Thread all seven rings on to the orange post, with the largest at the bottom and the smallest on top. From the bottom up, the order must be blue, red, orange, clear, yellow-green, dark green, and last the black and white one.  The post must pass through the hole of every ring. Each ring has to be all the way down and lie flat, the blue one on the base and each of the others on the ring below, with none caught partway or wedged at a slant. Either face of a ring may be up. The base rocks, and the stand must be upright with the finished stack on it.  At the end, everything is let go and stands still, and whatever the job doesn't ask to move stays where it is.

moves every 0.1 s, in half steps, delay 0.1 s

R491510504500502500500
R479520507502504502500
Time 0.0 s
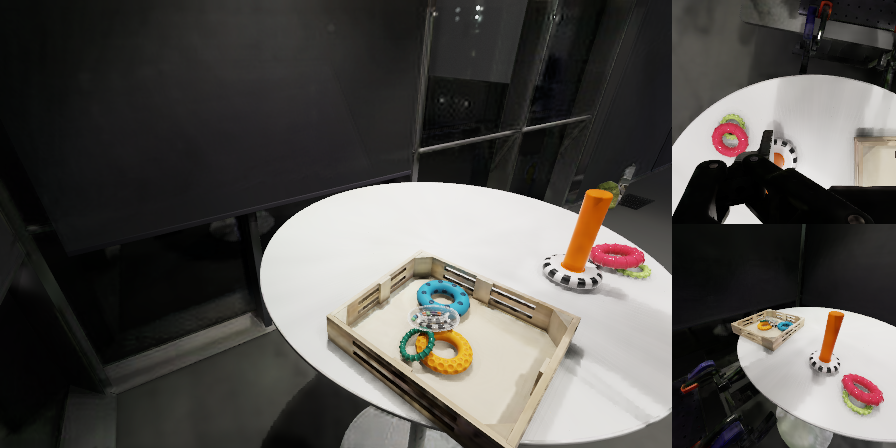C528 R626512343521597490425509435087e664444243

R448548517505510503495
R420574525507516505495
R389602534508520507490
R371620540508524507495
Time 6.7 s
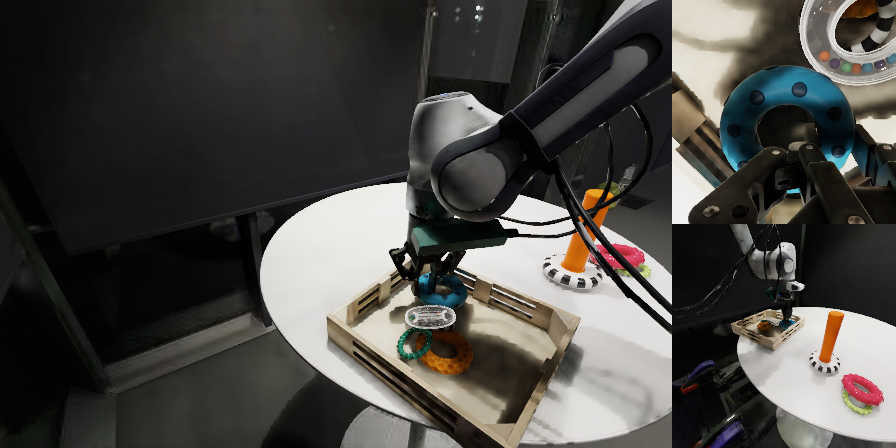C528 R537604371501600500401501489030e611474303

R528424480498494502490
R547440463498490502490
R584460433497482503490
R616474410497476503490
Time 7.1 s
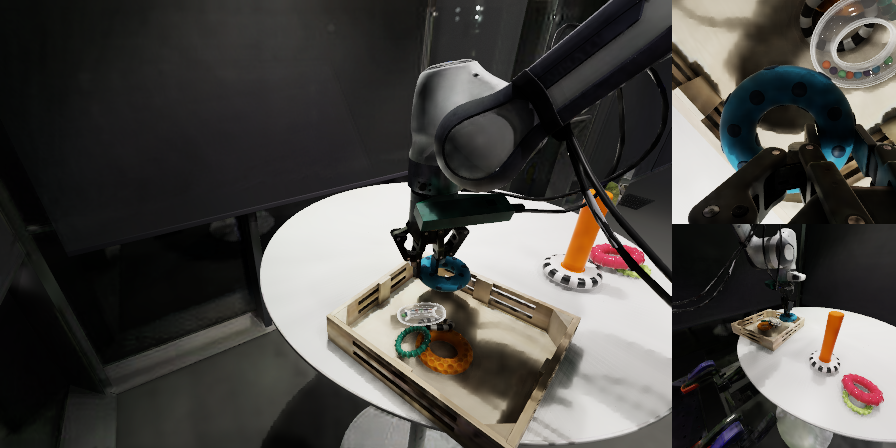C528 R539595371502600501401502488030e614469300

R639476393497472505490
R651474382499470506490
R647472383500472508490
R639472386502472510490
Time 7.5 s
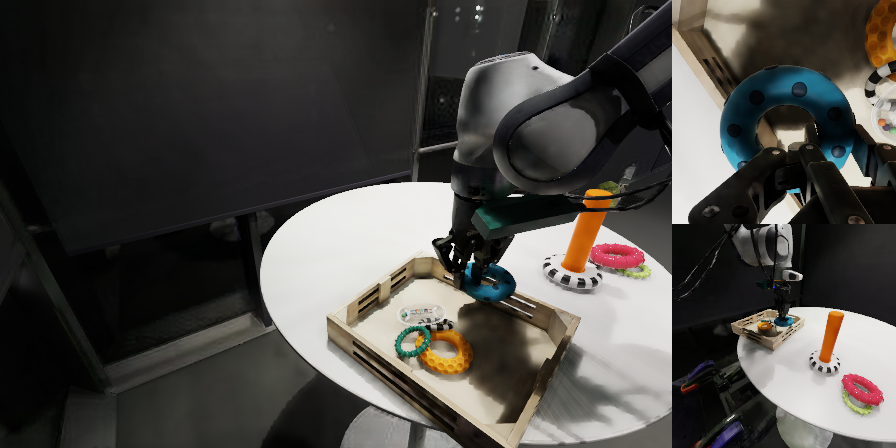C528 R556594360504600499403503476030e623459293

R618476399502476510490
R598482414502480510490
R568498434502486510490
R545512454502490510490
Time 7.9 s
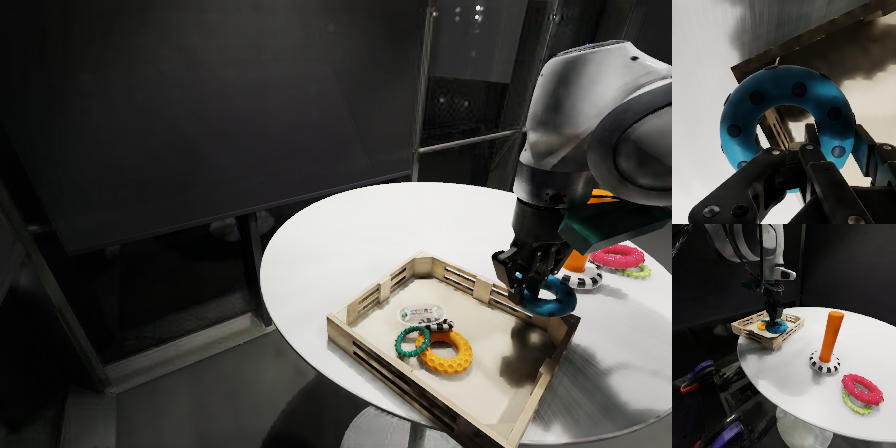C528 R572592348503600499406503466030e633451284

R524520470502494508490
R514524481502494508490
R507516486502496508490
R504512491502496508490
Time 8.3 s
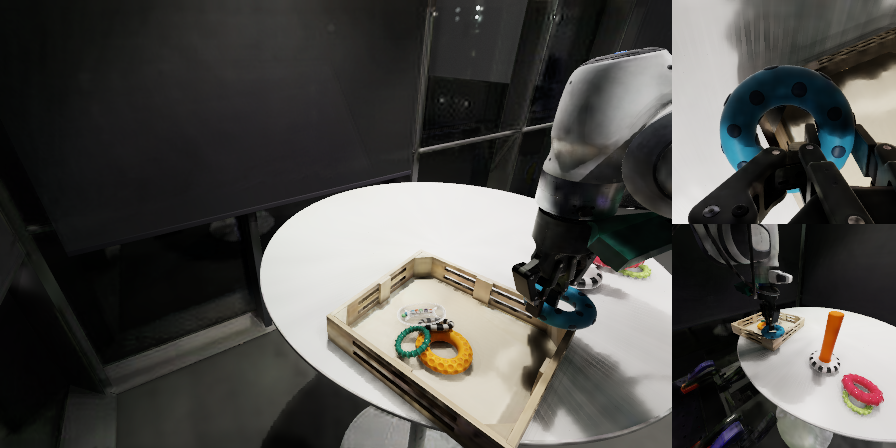C528 R576594344503600499407502465030e635449281

R503508493502496508490
R503506495502496508490
R503506495502496508490
R503506493501496506490
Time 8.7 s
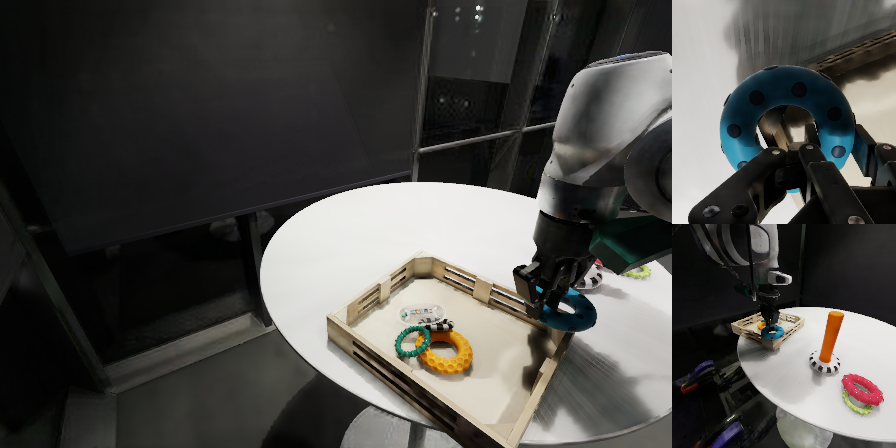C528 R576594344502600500407502464030e634449282

R503504493
R501502494
R499498496
R500496498
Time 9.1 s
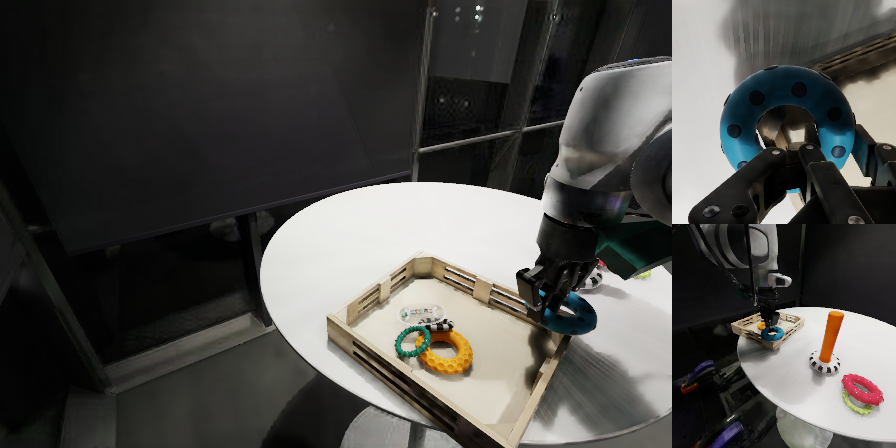C528 R576596343500600500407500463030e635449282

R500496498
R502496498
R502496498
R502496500
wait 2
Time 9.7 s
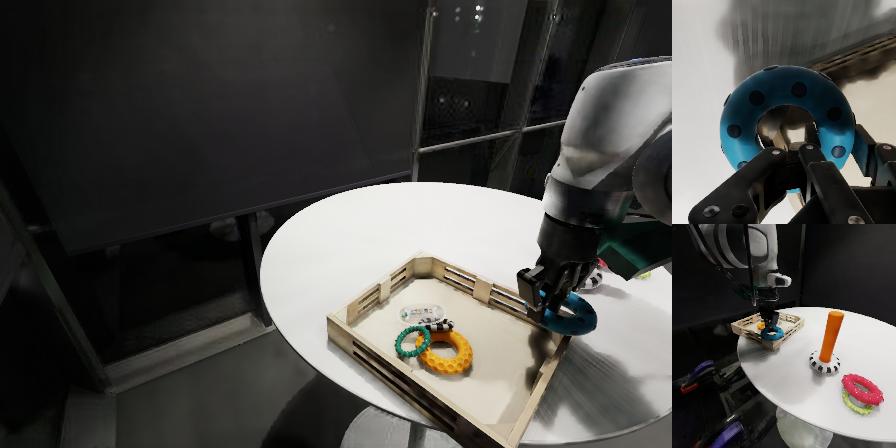C528 R576595343500600500407500463030e635449282

hold
hold
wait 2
R500500500500500500518
R500500500500500500518
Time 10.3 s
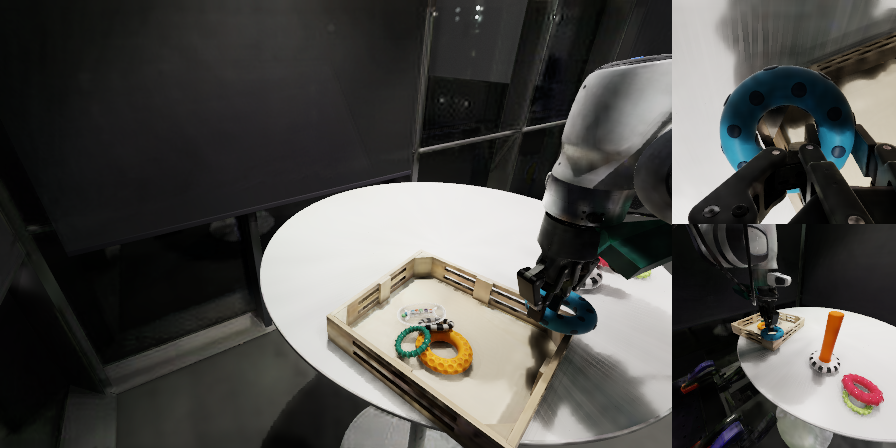C528 R576595343499600500407499463030e635449281

R500500500500500500518
R500500500500500500511
hold
hold
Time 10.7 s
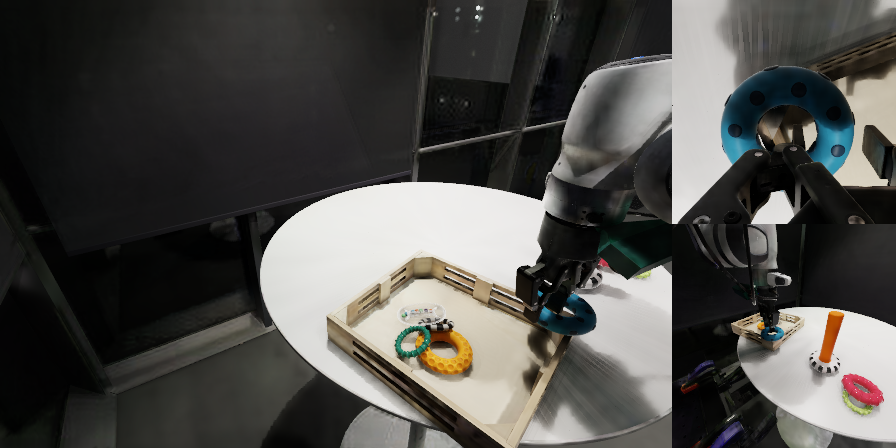C528 R576595343499600500407499463048e635449281

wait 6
R500488500501500496500
R500476500502500491500
R498470498506500482500
R496468501509500474500
R490476502516502460500
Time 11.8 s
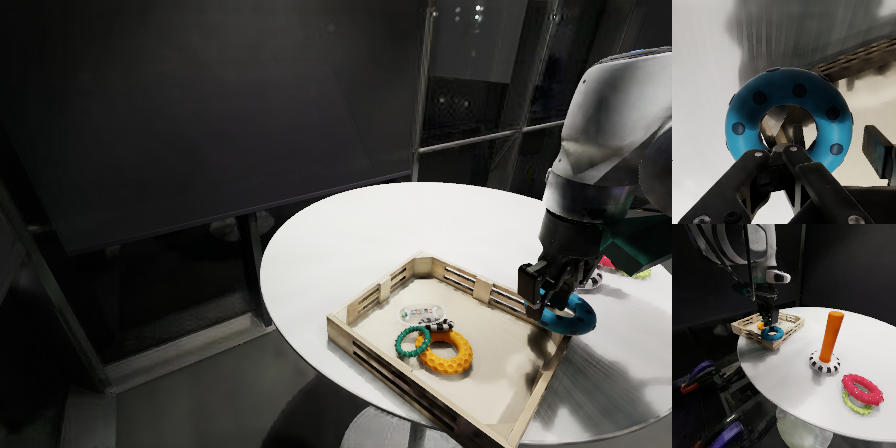C528 R577593342503600501408503462048e635448280

R487484505520504451500
R483494508526504441500
R480502512529504435500
R478512519532504430500
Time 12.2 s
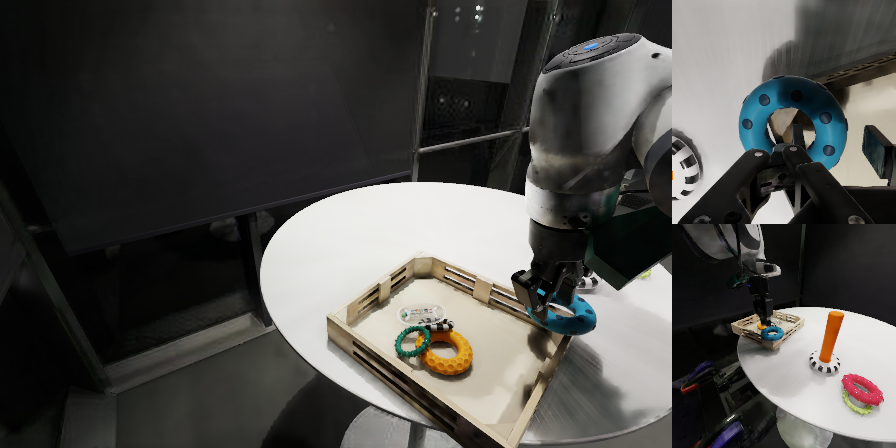C528 R577589339526596510412528462048e632449278

R477518525534504427500
R476524530534504427500
R476528532534502427500
R477528534533502436500
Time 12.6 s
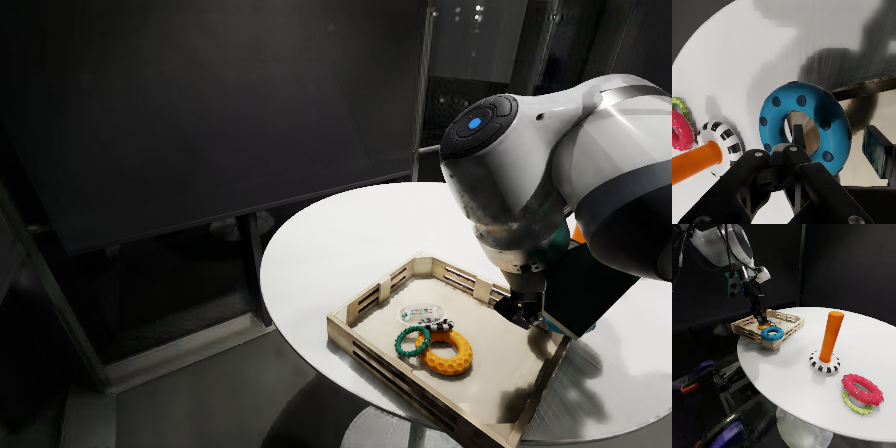C528 R576589338558579521428561468048e618456281

R475526534533502442500
R477520534529502453500
R478514533525502462500
R489514535521502473500
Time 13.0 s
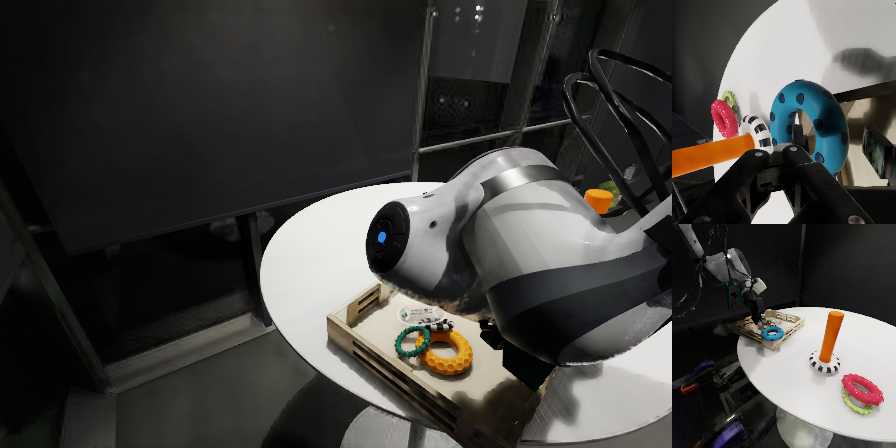C528 R575592338577557529448582475048e602468284

R500514537517500482500
R508512537514500489500
R511510534513500493500
R506504529511500496500
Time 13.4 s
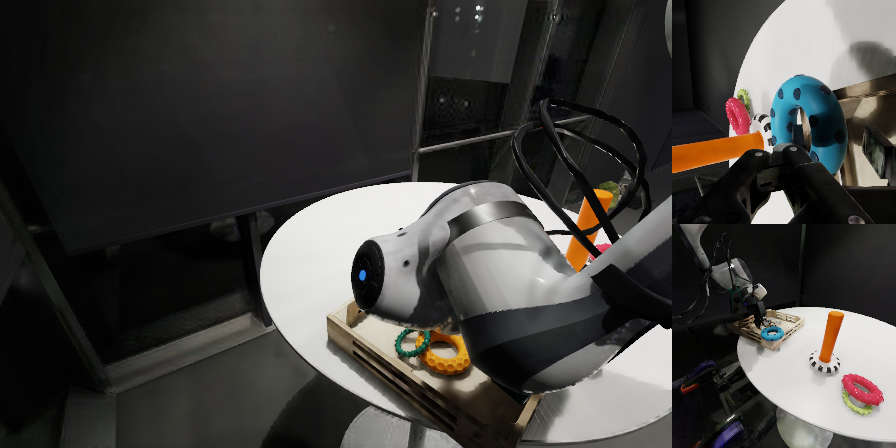C528 R577594340581550530455587478048e597474285

R499502525512498497500
R496502521512498497500
R496502519512498497500
R496502517510498498500
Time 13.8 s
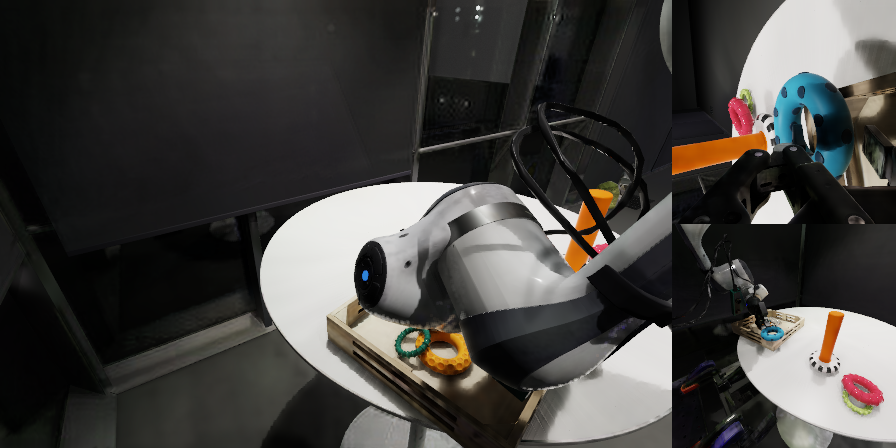C528 R577594341582549530455587479048e597474285

R496502517510498498500
R495504515508498498500
R494504511506500499500
R495502507
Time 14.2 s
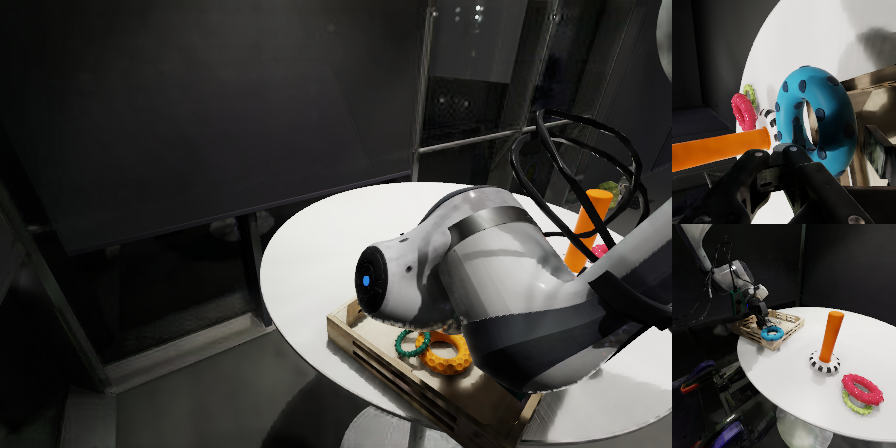C528 R578595343582548532456588481048e597475286

R495500503
R496498501
hold
hold
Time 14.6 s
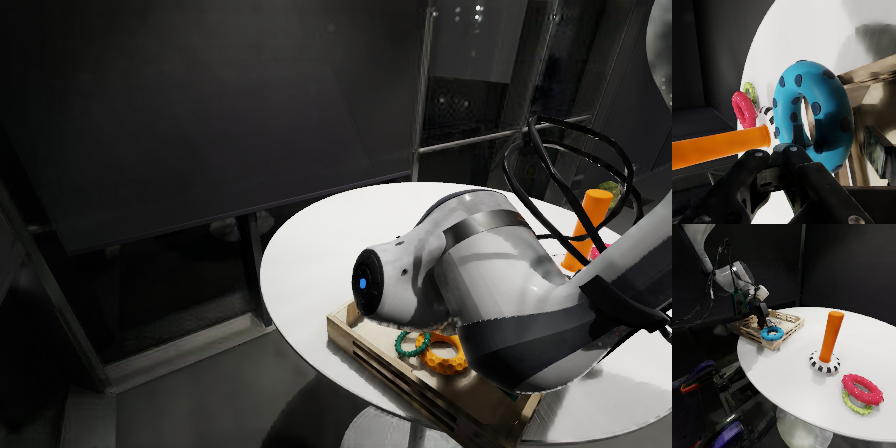C528 R577595344582547533456588483048e596476286

hold
hold
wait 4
R502500500500500498460
R502500500500500498460
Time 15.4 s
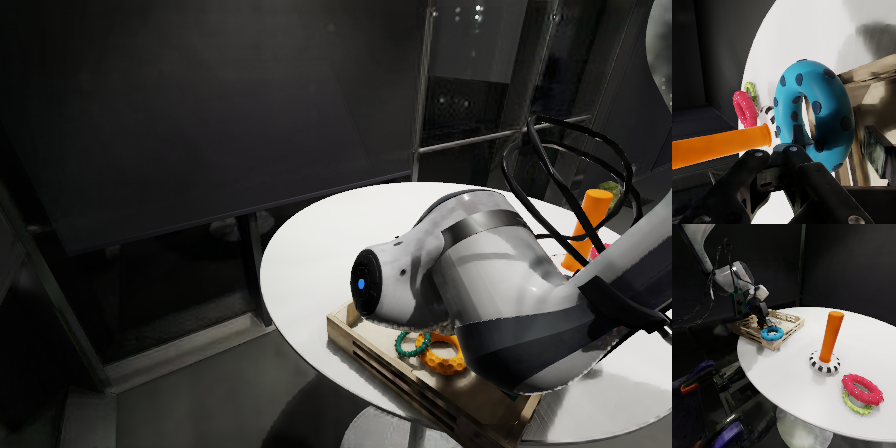C528 R577595343582547533456588483046e596476286

R502500498500500500461
R500500500498500500471
R500500500498500500477
R500500500498500500477
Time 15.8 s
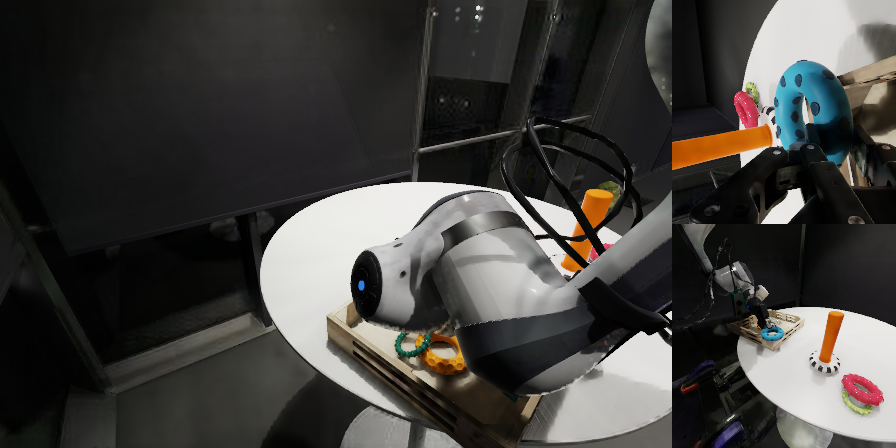C528 R577595343582547533457589483029e596476286

R500500500498500500477
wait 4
R500486500
R500472500
R510438508500496502490
R520406516498494502490
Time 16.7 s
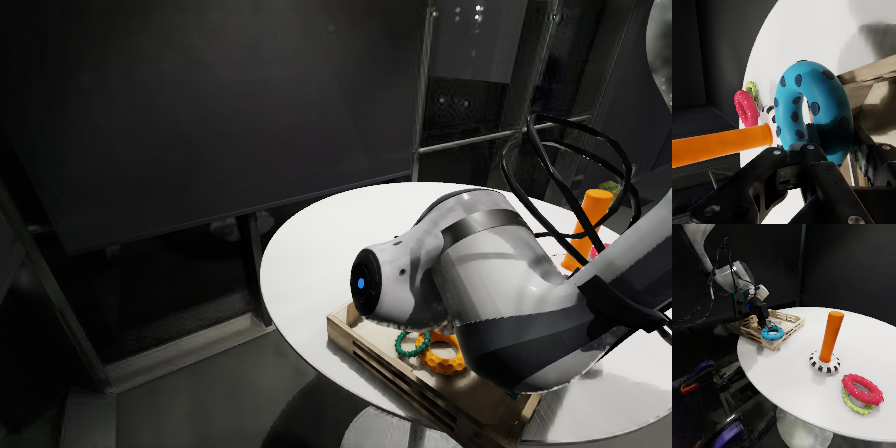C528 R577594344582547533457588482029e597475285

R550386544499482504490
R582378568497472507490
R611378587497464507490
R626386594498458509490
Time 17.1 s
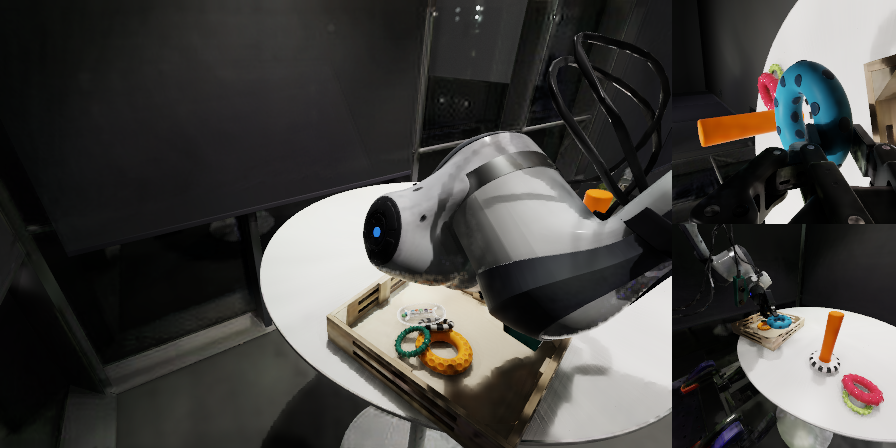C528 R581579352580547538458588479029e605466283

R632390592498454509490
R631394588497452507490
R623400580499452504490
R616406573499454504490
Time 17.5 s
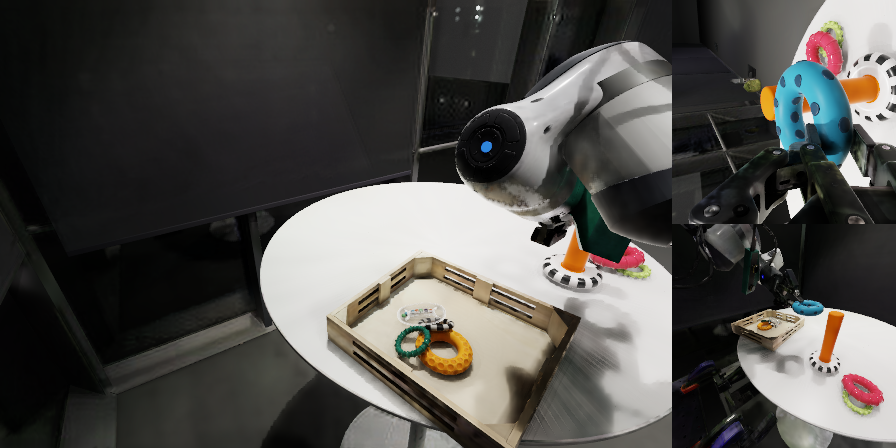C528 R598562371570547553463588471029e624452279

R596422557498460502490
R579434544500464502490
R553456526500472502490
R533472511500478502490
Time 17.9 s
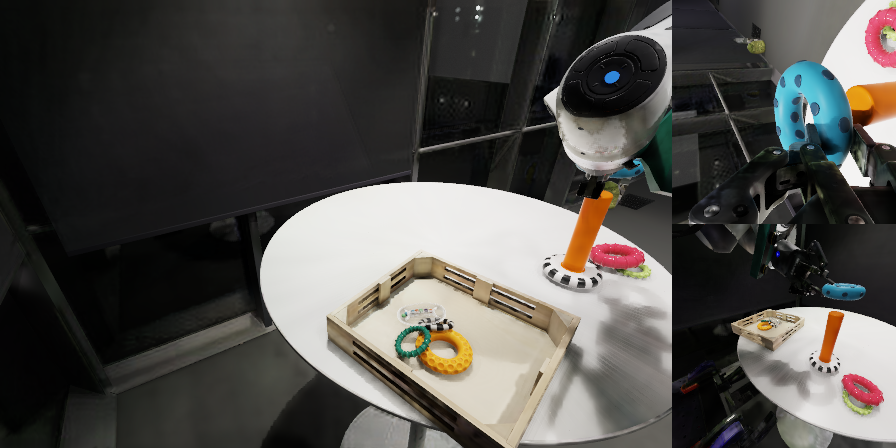C528 R614548383561547565468588466028e640445272

R514488499498484502490
R503498495498488502490
R499504494498490502490
R497506495500492502490
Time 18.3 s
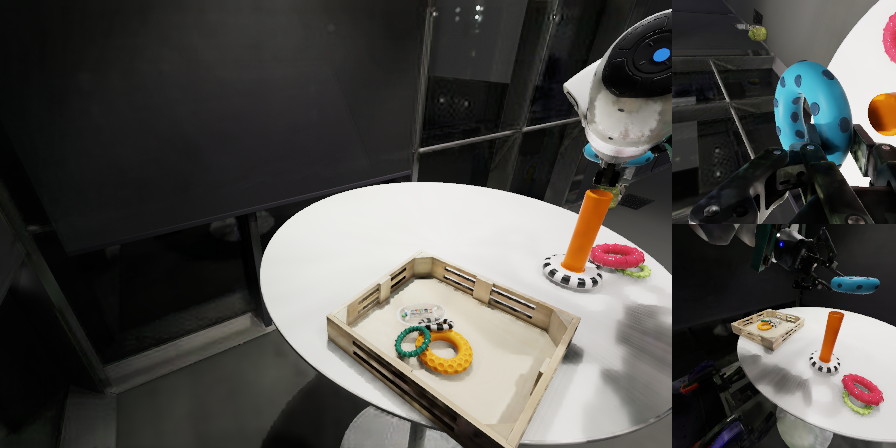C528 R617545384558547567470588464028e646444269

R497506497500492502490
R497504497500492502490
R499504496501494504490
R501500496
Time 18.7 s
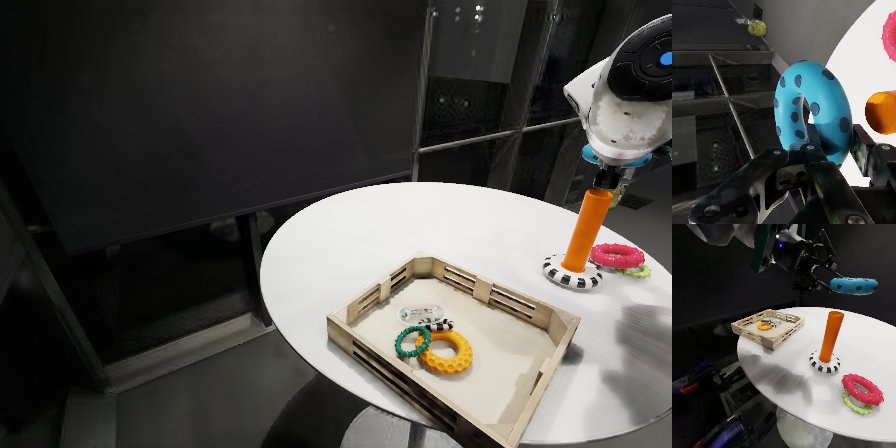C528 R616546384556547569471588463028e646444269

R501498496
hold
hold
hold
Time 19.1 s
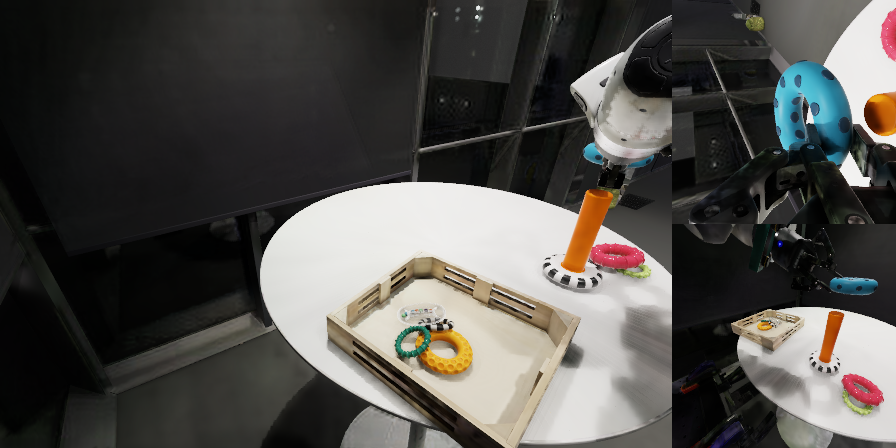C528 R617546383554547569471588463028e647444267

hold
hold
hold
hold
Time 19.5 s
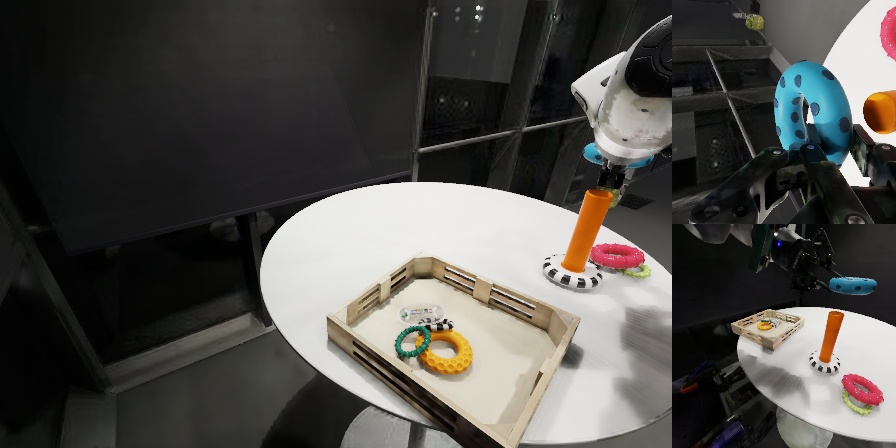C528 R616546383554547570470588463028e647444267

hold
R496514499
R493526495
R487548488
R482566483
R483564485
R486556491
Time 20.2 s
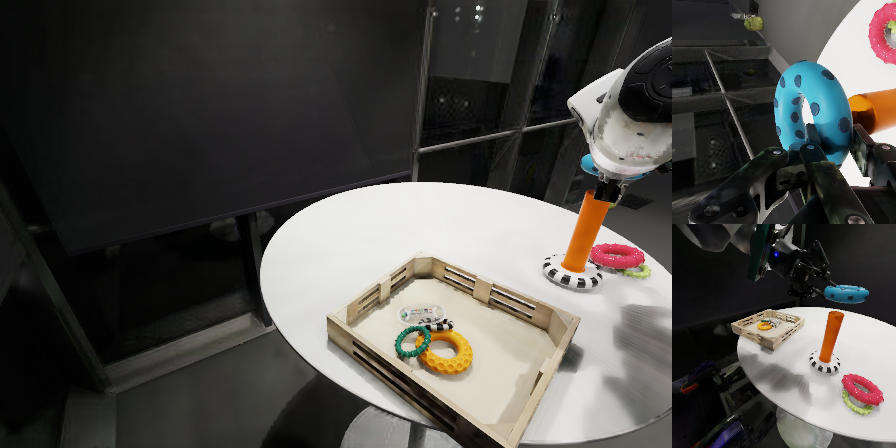C528 R615552381554547569470588463028e645444269

R489542496
R492534500
R492528502
R493526504
